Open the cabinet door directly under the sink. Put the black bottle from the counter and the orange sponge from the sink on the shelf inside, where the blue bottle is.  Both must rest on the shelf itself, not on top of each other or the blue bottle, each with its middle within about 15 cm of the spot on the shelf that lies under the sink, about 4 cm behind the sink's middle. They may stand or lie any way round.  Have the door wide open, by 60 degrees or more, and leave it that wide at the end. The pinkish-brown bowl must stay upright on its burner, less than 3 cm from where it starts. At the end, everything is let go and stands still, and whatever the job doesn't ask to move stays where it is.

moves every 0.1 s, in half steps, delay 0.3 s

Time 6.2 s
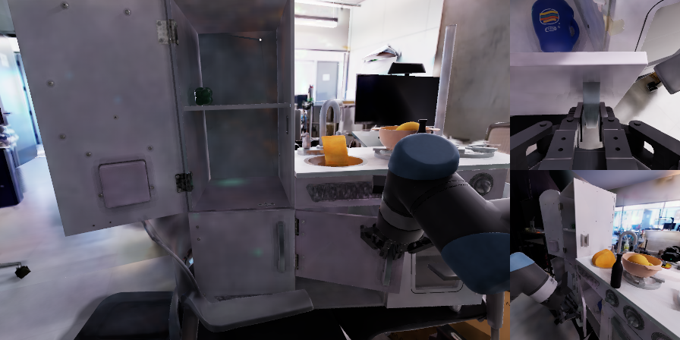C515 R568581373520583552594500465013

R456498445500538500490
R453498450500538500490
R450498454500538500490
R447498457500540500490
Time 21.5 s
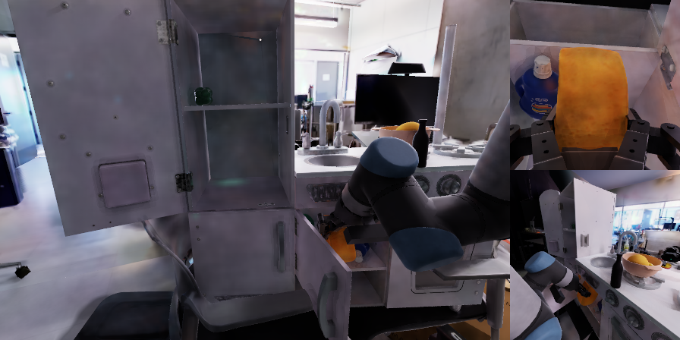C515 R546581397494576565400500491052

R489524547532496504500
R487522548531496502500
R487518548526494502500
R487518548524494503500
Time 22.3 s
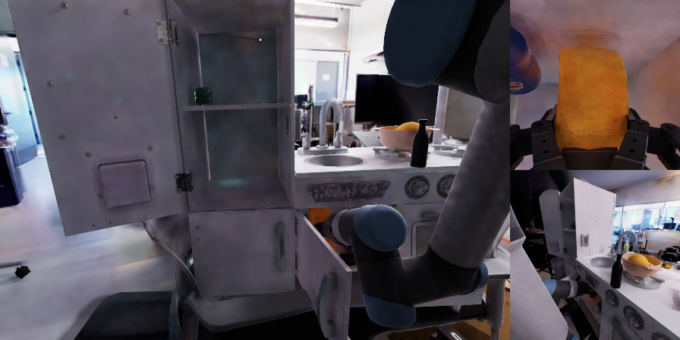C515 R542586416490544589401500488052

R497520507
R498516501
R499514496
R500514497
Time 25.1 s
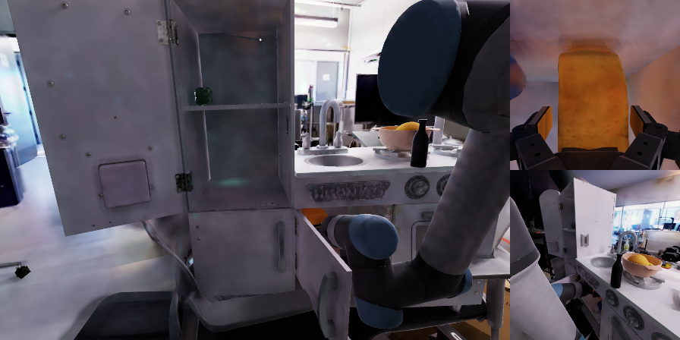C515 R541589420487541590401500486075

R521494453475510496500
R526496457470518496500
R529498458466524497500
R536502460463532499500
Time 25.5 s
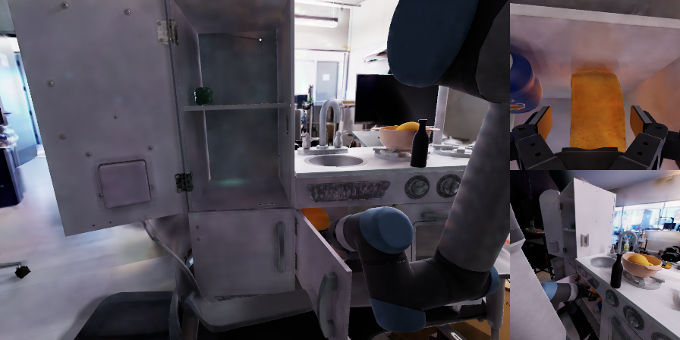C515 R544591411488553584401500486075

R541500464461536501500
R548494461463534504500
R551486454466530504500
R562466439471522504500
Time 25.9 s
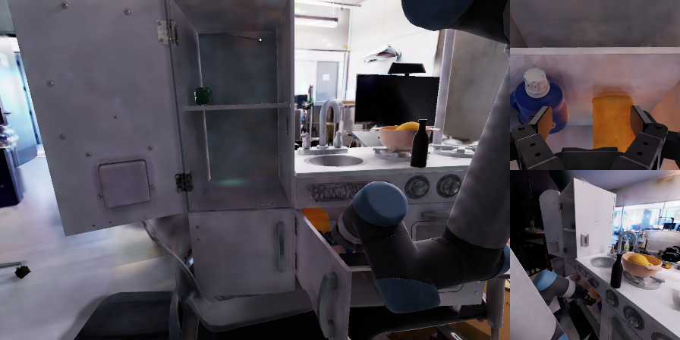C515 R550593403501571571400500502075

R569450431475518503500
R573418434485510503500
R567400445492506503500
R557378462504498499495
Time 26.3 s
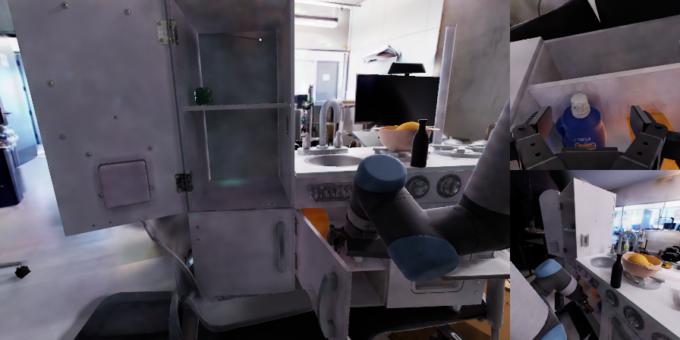C515 R560591393510584553402500519075

R550372474510494497495
R543366484518490497493
R542364487520488498500
R538364488522488497500
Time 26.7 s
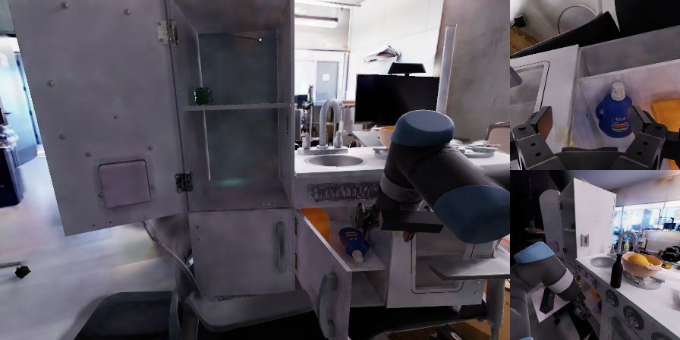C515 R571574383511587549402500522072

R540364487522488497500
R536372489519490496500
R533380491518490497500
R526398492514492500500
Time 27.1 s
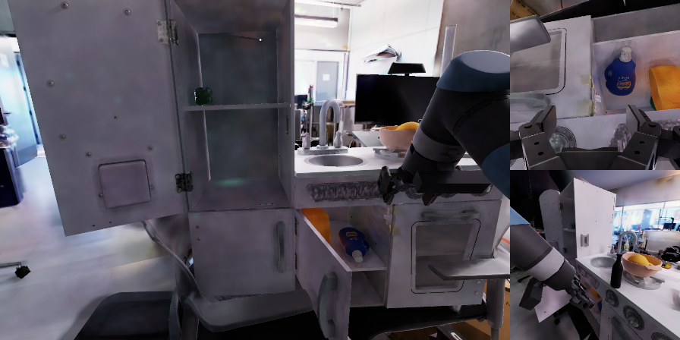C515 R579551380509580559401500515067

R523414491513492501500
R517436493510494500500
R514450495509496499500
R506470498
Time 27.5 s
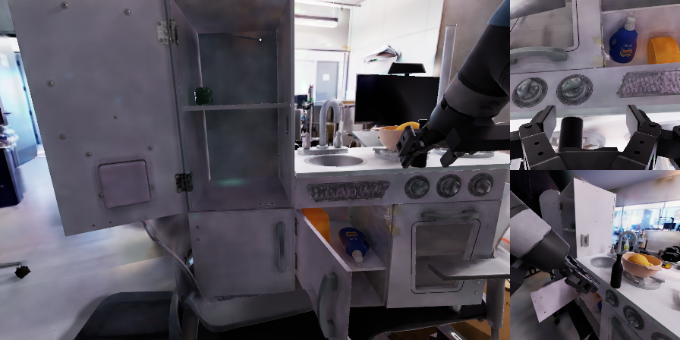C515 R584532378506574567400500509067

R503484498
R500494500
R500494500
R500492500
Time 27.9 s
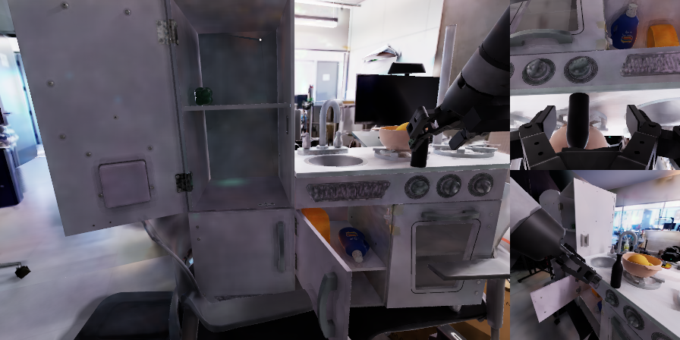C515 R587525377504571570400500506067

R500492500
R500496500
hold
hold
R511500519503498500500
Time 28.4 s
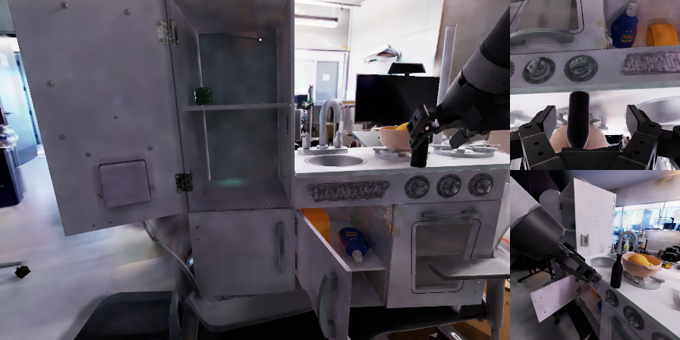C515 R587524377504571571400500506067

R521502537504498499500
R529504562507498500493
R529508572507498500493
R522510575507498500487
R514512568503500500494
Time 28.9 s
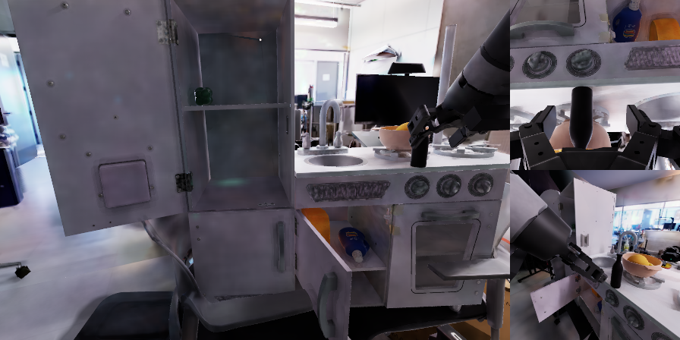C515 R589524381504569572400500506067

R505510555500500500490
R504508547500500500495
R501506526499500498495
R499506513
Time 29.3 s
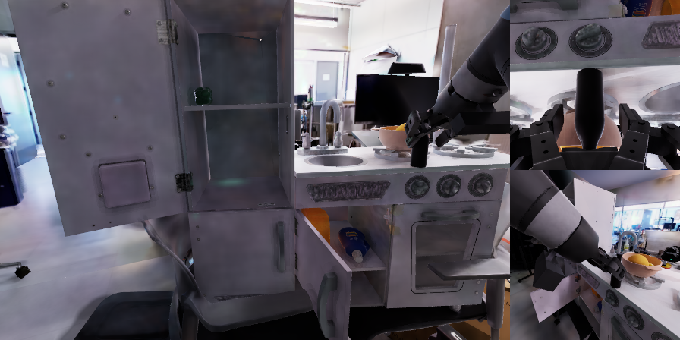C515 R592525394503567574400499505054

R498504501
hold
hold
hold
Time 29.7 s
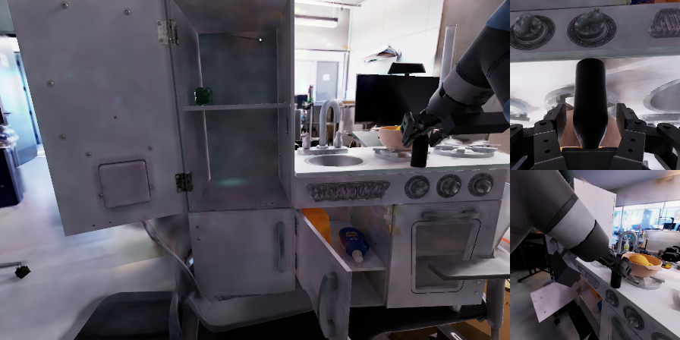C515 R593526398503567574400500505049

R498502501500500500460
R498502501500500500460
R500502500500500500460
R500500500500500500467
R500500500500500500471
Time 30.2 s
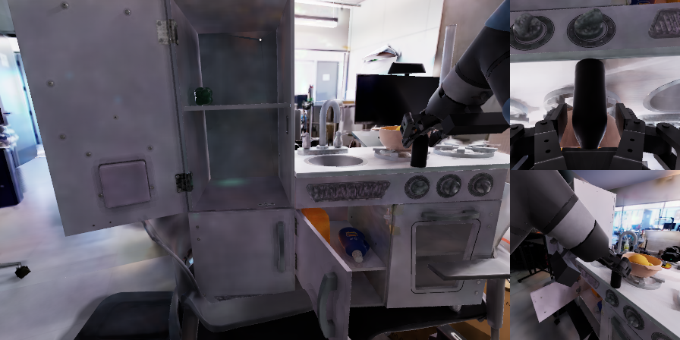C515 R593526398503567574400500505040

R500500500500500500471
R500500500500500500471
hold
hold
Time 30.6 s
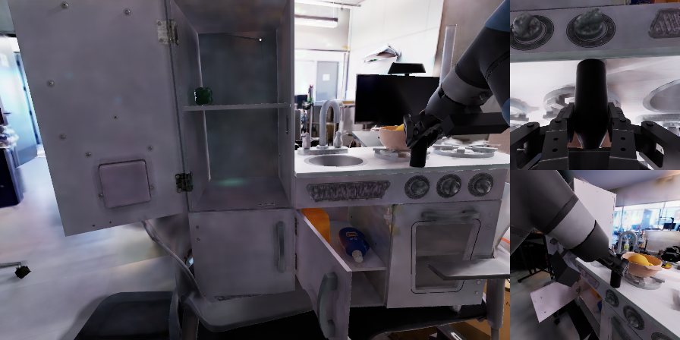C515 R593526398503567574400500505029

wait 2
R500486497
R500472493
R495464479
R491466467
R491476463
R491482467
R494490482
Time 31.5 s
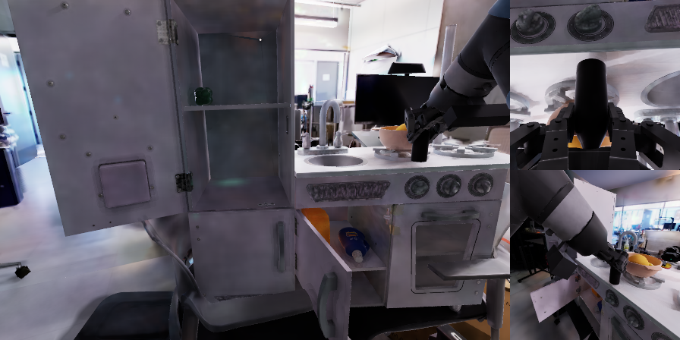C515 R592522396503567574400500505029

R497494490
hold
hold
R499496498
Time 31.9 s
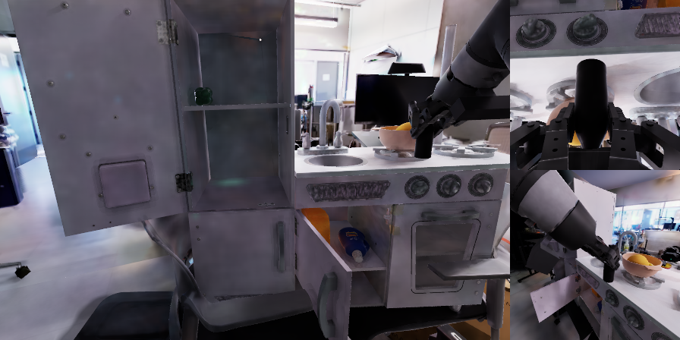C515 R591519392503567574400500505029

R499496498
hold
hold
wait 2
R491512487496500501490
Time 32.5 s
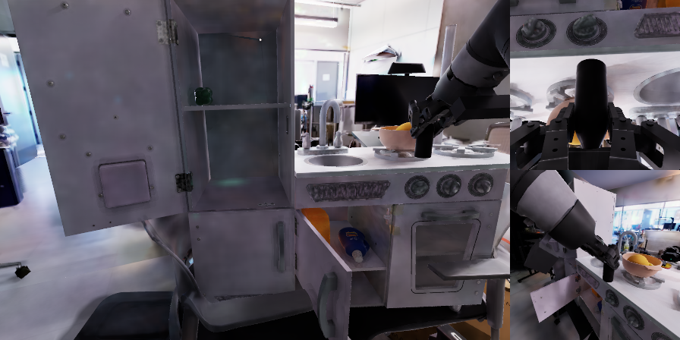C515 R591519391503567574400500505029

R479522473491498501490
R459548460484498502490
R448564454480496499490
R438590458478496501490
R436606465478494501490
R435622477478496501490
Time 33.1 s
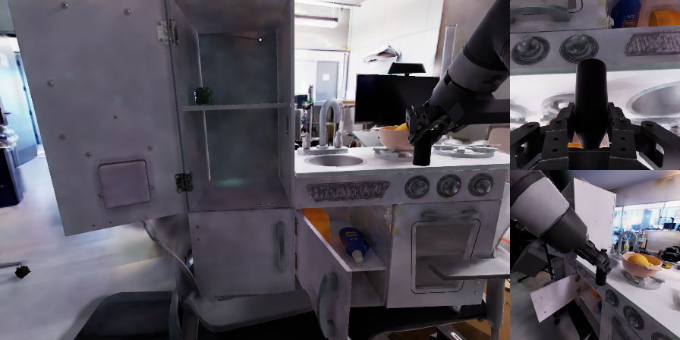C515 R586524387502572570400500504029

R437628483480496499490
R439628494483496500490
R438628499486496500490
R439624511487498499490
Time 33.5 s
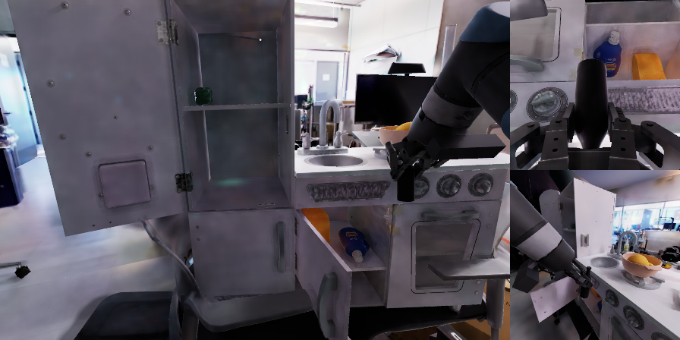C515 R575543381500580560400500501029

R439624518490498500490
R442612536
R443604548500500500490
R452586563510504500490
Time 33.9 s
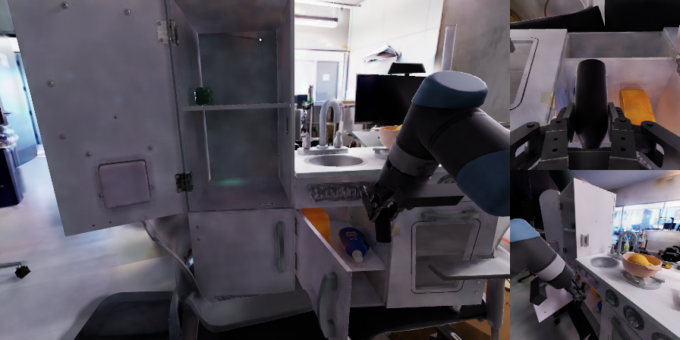C515 R564565381499585552400500499029

R456576570517508500490
R470556568524508500490
R476544563528508498490
R490526549529508499490
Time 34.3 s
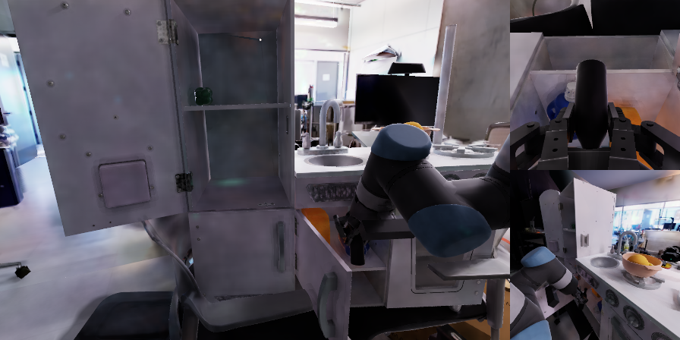C515 R554582390500584553400500500029

R496518542529508499490
R501514529522506499490
R502514523518502497490
R500516514509500499490
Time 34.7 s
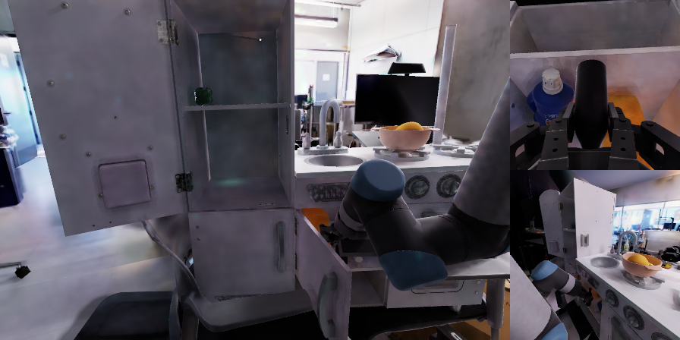C515 R551588400504574567400500505029

R500520510
R500516503
R500510500
R500506500
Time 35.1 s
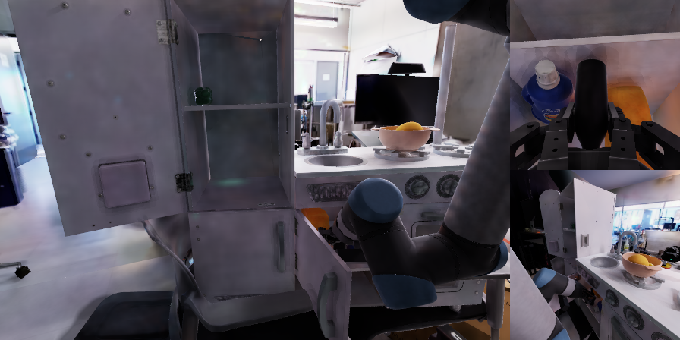C515 R551590404505567574400500507029

R500504500
R500504500
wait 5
R500502500500500500519
R500502500500500500519
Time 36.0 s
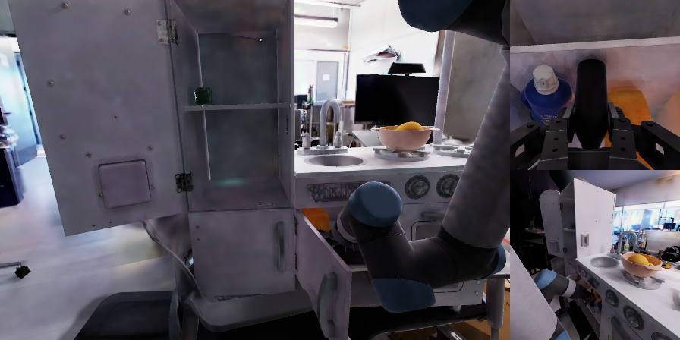C515 R551591404505567574400500507029

R500500500500500500519
R501500502500500500513
R501500502
R500500500
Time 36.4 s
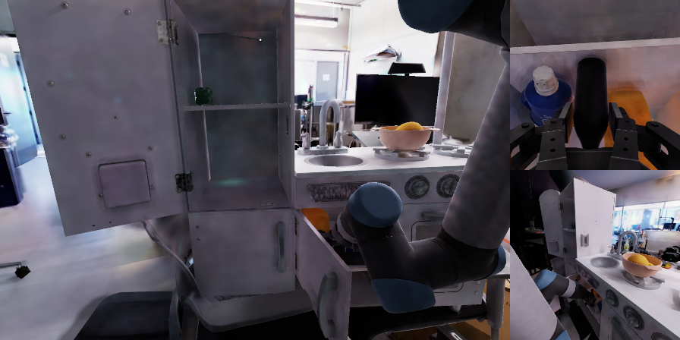C515 R551592404505567574400500507041

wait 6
R498500494494500502500
R498500487487500502500
R497498475477498502500
R497494468472496502500
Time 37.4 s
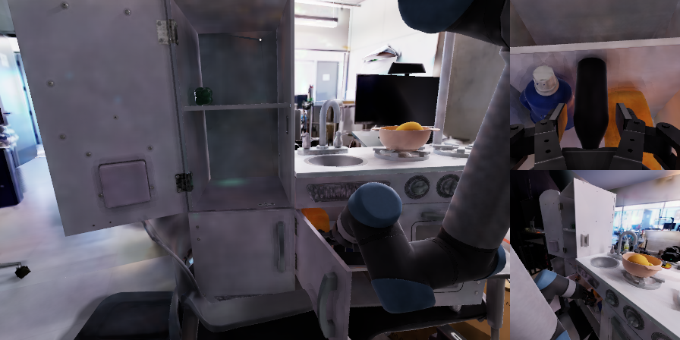C515 R551592404505567574400500507048

R500484456470492502506
R503474446470490502506
R510448434471490501519
R511428426476492500513
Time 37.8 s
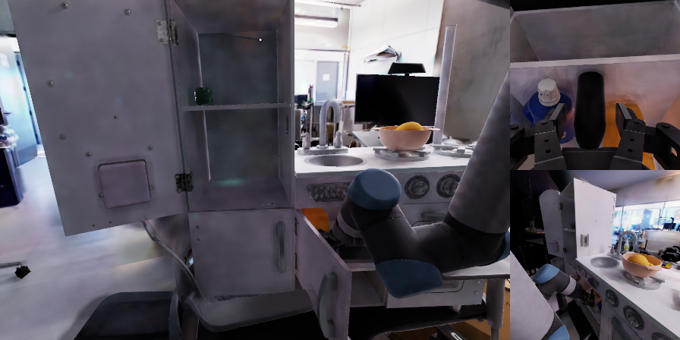C515 R550592399503577563400500505048

R514404429488494501526
R514396436500496500514
R515396452510498500518
R513402459512500499506
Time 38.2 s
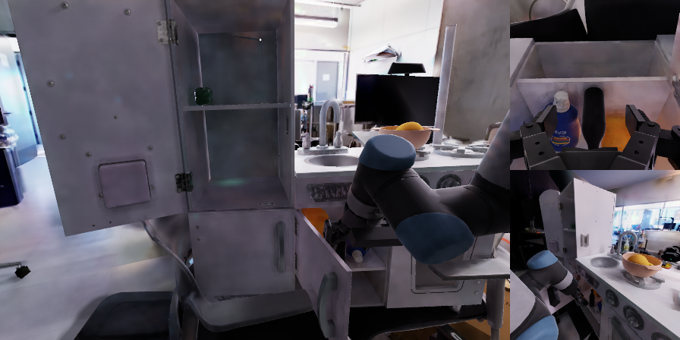C515 R552584387500587549400500499067

R511418470512500499500
R510426476510500500500
R507446483510500500500
R507456485507502500500
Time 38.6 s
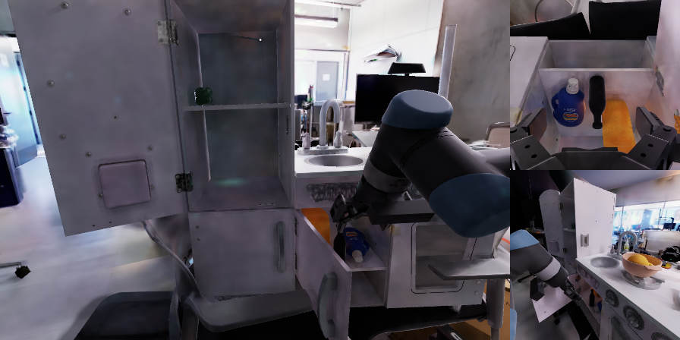C515 R554566378499585553400500498085

R504476492
R503486498
R501494502
R501494502
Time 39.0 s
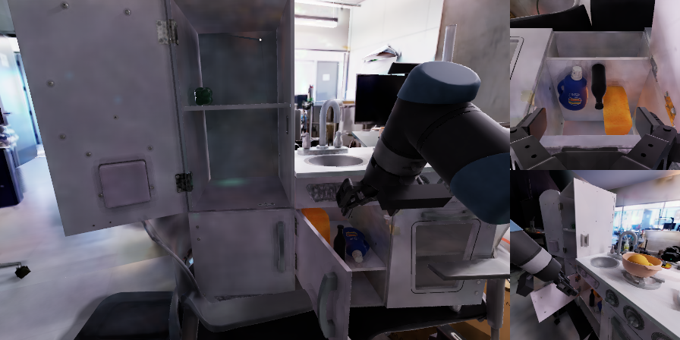C515 R555558374499582557400500498085

R501496502
hold
hold
hold
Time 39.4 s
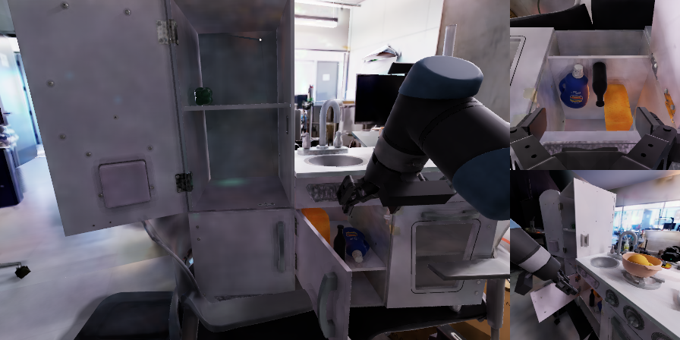C515 R555557374499582557400500499085

hold
hold
hold
hold
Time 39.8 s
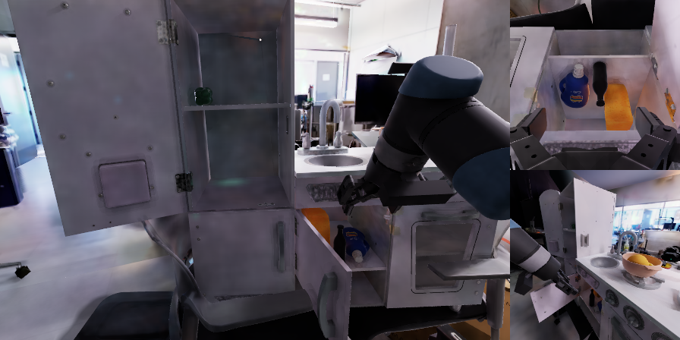C515 R555557374499582557400500499085

hold
hold
hold
hold
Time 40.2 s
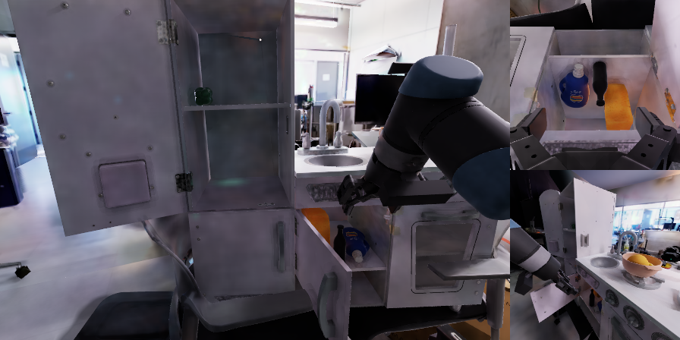C515 R555556374499582557400500499085

hold
hold
hold
hold
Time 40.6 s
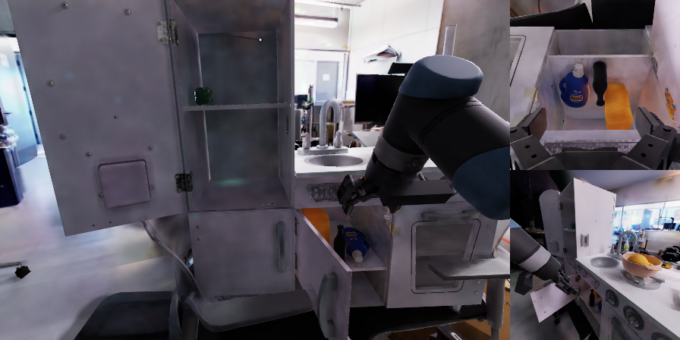C515 R555556374499582557400500499085

done
